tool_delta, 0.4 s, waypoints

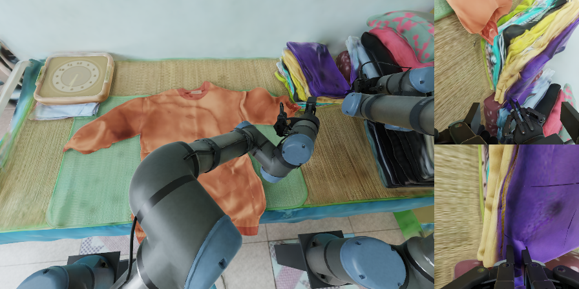R 621 666 615, -7 82 56, -20 -57 80, 9. L 384 603 454, 50 43 75, -13 -82 56, 83. Camera 781, 3 89 45, 100 -4 0

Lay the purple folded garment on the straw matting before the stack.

R507503465508504500491 L500500500500500500499
